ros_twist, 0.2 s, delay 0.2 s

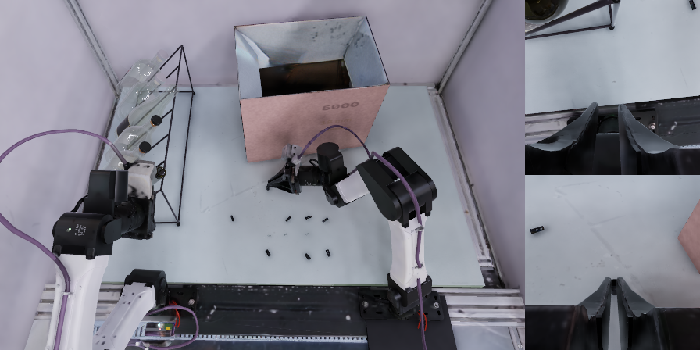R 330 18 46, 11 98 -19, 99 -12 -1, 6. L 131 295 206, 55 -7 -83, -13 -99 0, 19. Camera -183 9 954, 51 3 -86, 2 -100 -3

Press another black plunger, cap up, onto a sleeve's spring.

right_twist: {linear: {x: -0.003, y: 0.000, z: -0.002}, angular: {x: 0.00, y: 0.00, z: 0.00}}
right_gripper: {position: 0.000}
left_twist: {linear: {x: 0.000, y: 0.000, z: 0.000}, angular: {x: 0.00, y: 0.00, z: 0.00}}
left_gripper: {position: 0.020}
